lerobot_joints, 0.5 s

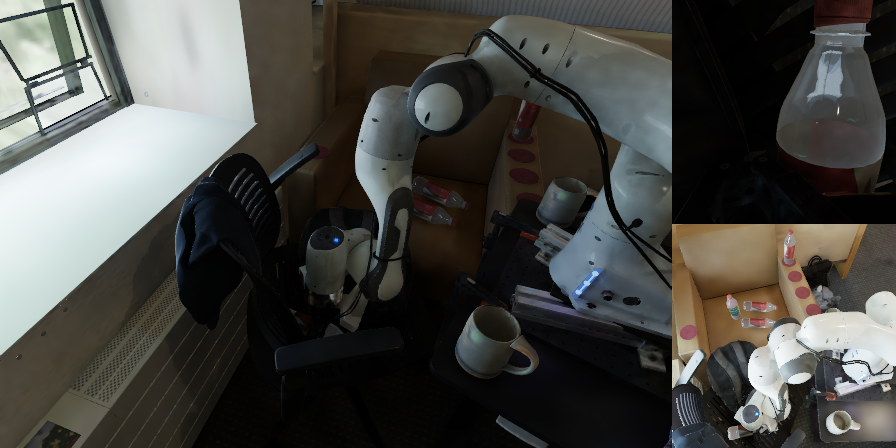R joints 9 80 8 -95 -52 174 47, 466 232 -290, 2 6 -100, -25 97 5, 72. Camera 119 683 588, 43 -63 -65, -82 -57 1
{"j1.pos": 9.4, "j2.pos": 79.9, "j3.pos": 8.2, "j4.pos": -95.0, "j5.pos": -51.9, "j6.pos": 174.3, "j7.pos": 46.9, "grip.pos": 82}

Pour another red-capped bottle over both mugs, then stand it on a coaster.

{"j1.pos": 9.6, "j2.pos": 78.8, "j3.pos": 7.7, "j4.pos": -95.7, "j5.pos": -53.9, "j6.pos": 174.5, "j7.pos": 48.9, "grip.pos": 81}
